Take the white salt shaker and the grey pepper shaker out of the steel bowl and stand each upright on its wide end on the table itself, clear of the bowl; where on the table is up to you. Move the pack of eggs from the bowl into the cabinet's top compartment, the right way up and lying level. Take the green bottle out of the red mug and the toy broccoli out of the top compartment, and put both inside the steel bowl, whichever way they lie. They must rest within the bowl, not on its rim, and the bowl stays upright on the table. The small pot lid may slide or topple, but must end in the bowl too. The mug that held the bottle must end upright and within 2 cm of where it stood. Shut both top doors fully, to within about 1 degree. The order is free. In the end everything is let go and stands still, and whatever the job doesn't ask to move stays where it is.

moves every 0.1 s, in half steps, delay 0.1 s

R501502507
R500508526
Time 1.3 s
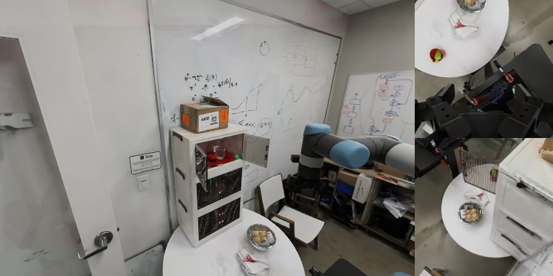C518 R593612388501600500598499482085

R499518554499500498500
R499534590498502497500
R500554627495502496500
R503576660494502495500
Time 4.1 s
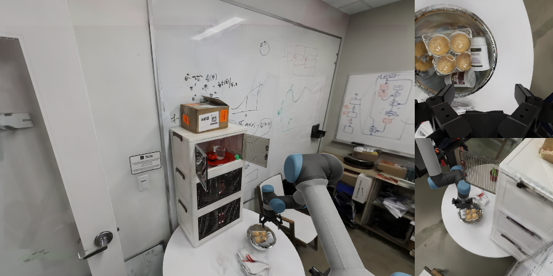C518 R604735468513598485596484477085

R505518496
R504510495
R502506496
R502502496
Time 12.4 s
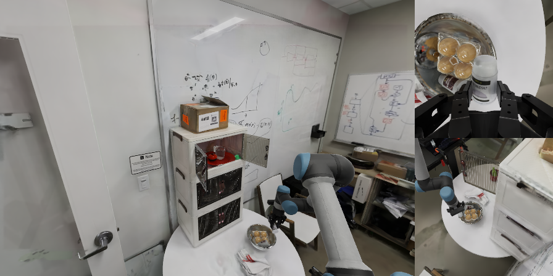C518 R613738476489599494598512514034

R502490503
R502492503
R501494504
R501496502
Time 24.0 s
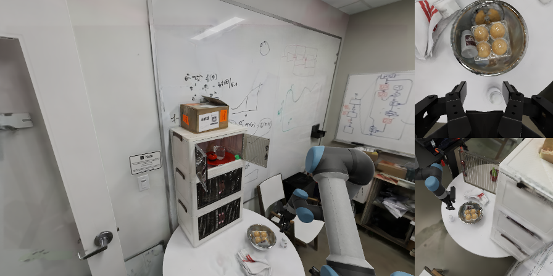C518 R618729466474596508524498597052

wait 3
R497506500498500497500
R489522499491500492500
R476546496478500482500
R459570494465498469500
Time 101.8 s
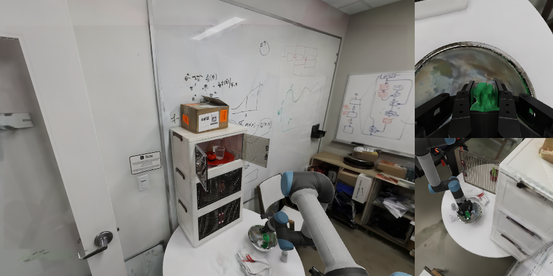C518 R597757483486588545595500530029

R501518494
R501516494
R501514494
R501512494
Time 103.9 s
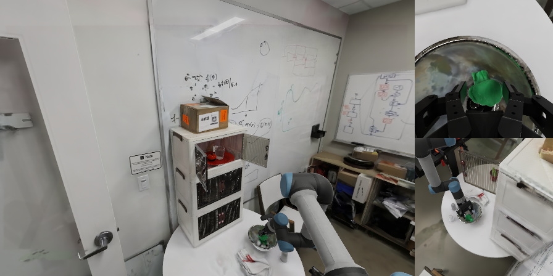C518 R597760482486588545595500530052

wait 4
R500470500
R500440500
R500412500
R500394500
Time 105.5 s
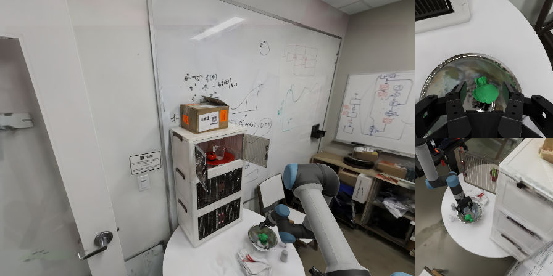C518 R597744483486588545595500530052

R500508500
R500506500
R500506500
R500504500
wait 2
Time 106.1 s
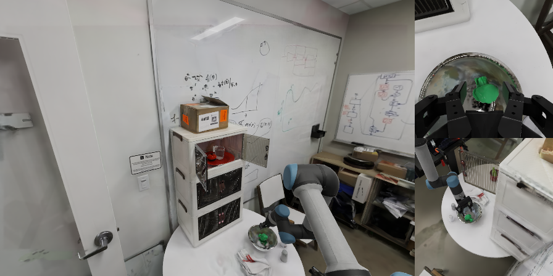C518 R597744483486588545595500530052

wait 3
R492500496
R466500486497502502500
R430500468491504505500
R384500446485508507500
R340498419479512509500
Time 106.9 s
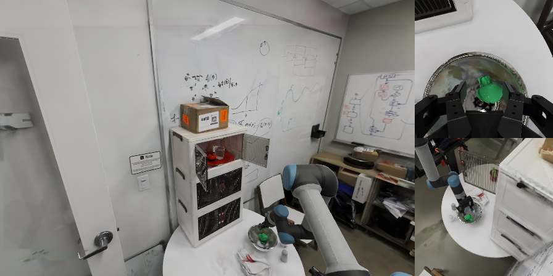C518 R594745481486589544596501529052

R302494393475516510500
R273492362471518508500
R319492385476514506500
R308490361475516504500
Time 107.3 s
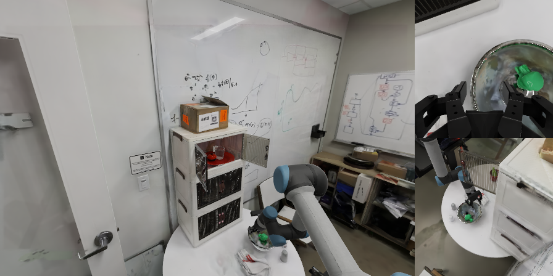C518 R573745470484592536597507523052

R303488334474518502500
R343488364480516500500
R331486332478518497500
R330484308478520494500
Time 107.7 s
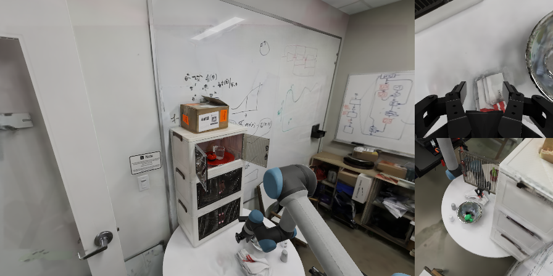C518 R550745453485595527598511516052

R366486341482516494500
R362484316484518492500
R365482298484520489500
R369480277486522488500
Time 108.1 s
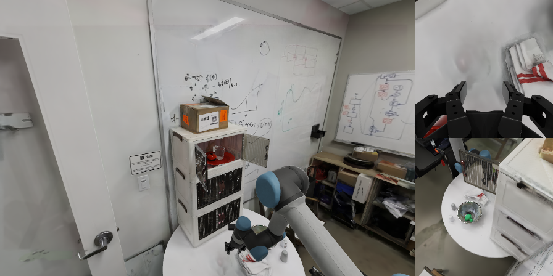C518 R532744433489597520599509507052

R400482319490516490500
R413482320491516489500
R427482329494514489500
R438482333494514489500
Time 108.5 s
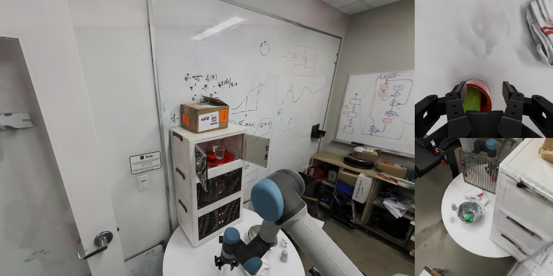C518 R519742409495599516600505499052

R449482350497512490500
R465484383497510492500
R477488422498506494500
R487490454
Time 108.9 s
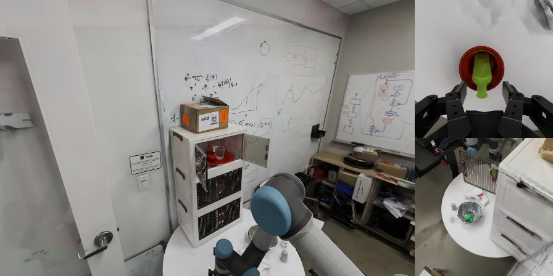C518 R512741392500599514600501494052

R493492475
R497494487
R499494493
R499494496
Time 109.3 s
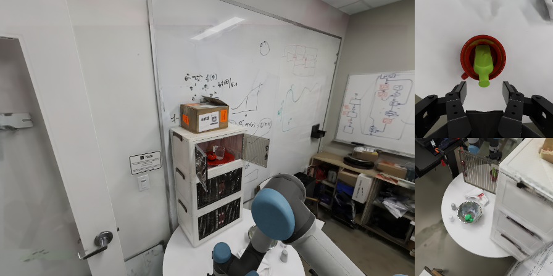C518 R511740388501599513600500492052

R500496497
hold
hold
hold
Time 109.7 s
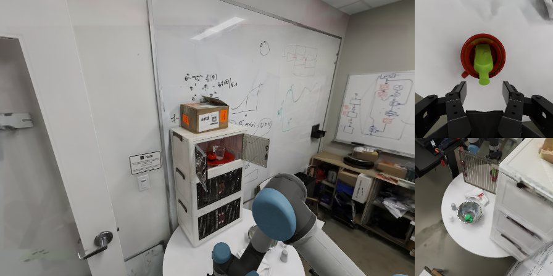C518 R511739387501599513600500493052

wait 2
R499510506500494500490
R499518508500488500490
R500526510500482500490
R499526508500484500490
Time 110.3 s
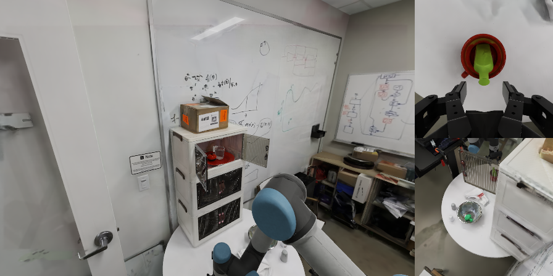C518 R511740387501599514600500495048

R499528508500488500500
R499528506500492500500
R499528506
R499528506
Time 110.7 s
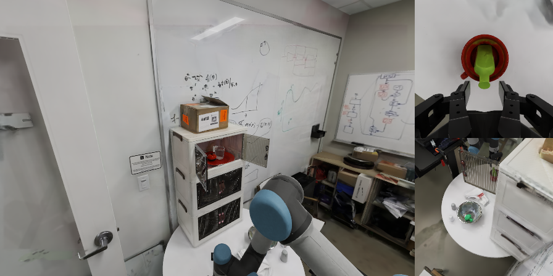C518 R511743388500599514600500501042

R499528506
R501524504
R501522504
R501520504
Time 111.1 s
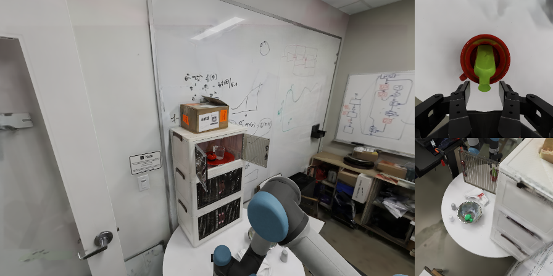C518 R511745388500599514600500501042

R501520504
R500520503
R500518503
R500518503
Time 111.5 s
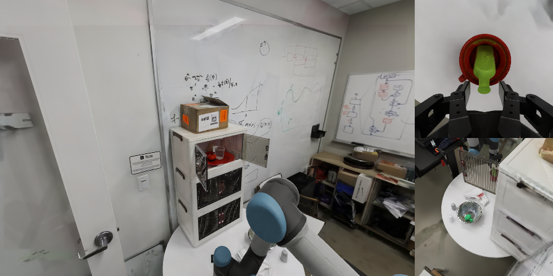C518 R511747389500599514600500501042

R500516503
R500516503
R500514503
R500514503
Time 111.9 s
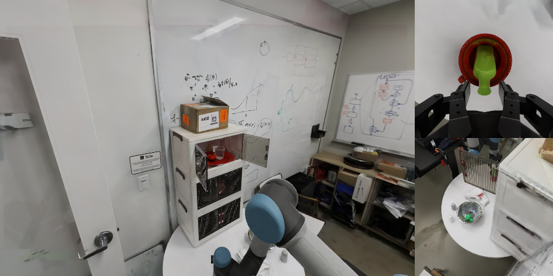C518 R511748389500599514600500501042

R500514503
R500514503
R500514503
R500514503
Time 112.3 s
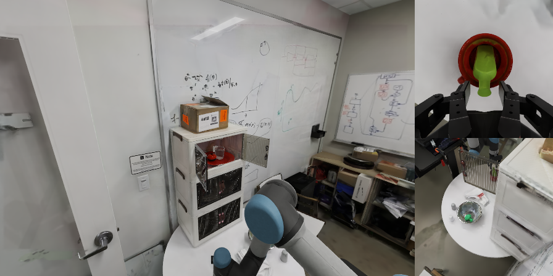C518 R511749389500599514600500501042

R500514503
R501514502
R501514502
R501512502
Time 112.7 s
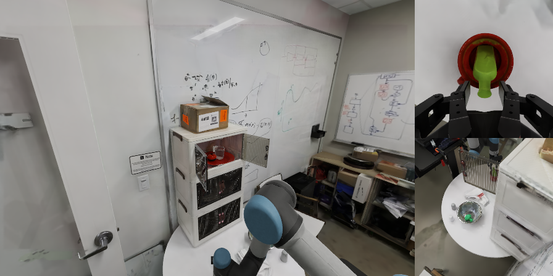C518 R511750389500599514600500501042

R501510502
R500508503
R500508503
R500506503
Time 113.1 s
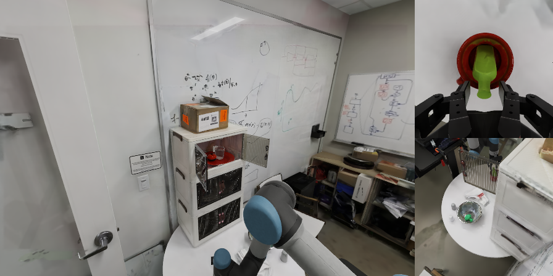C518 R511751389500599514600500501042

R501504502
hold
hold
hold
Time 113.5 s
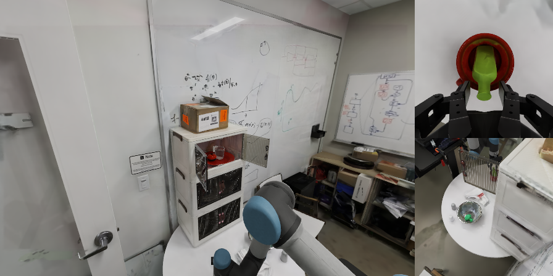C518 R511752390500599514600500501042

hold
R499500498500500500460
R499500498500500500460
R499500498500500500460
hold
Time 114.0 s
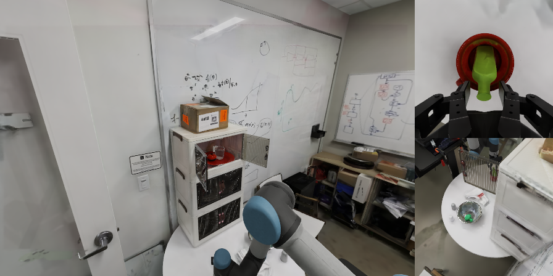C518 R511752390500599514600500501036

R500500500500500500469
R499498498500500500481
R499498498500500500482
R499498498500500500482
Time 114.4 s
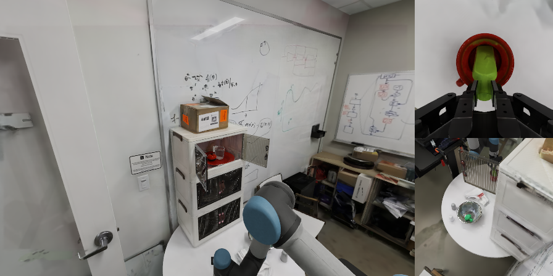C518 R511752389500599514600500501018

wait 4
R500482497
R500468497
R501446494
R501428494
R499400493
R501378492
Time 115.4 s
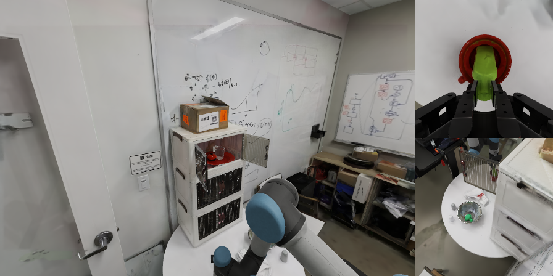C518 R511746389500599514600500501018

R504362495
R509350498503500500490
R535356526510494503490
R561364552516488505490
